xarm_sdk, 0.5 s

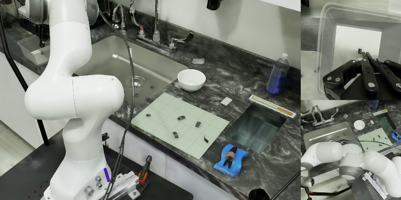R 388 659 56, -25 14 -96, 7 99 13, 6. Camera -439 -544 830, 64 44 -63, 57 -82 1
arm.set_servo_cartesian([388.2, 659.2, 56.3, 172.3, -15.2, 177.7])
arm.set_gripper_position(54)

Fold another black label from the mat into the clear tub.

arm.set_servo_cartesian([395.2, 665.6, 39.9, 172.2, -15.4, 177.0])
arm.set_gripper_position(0)
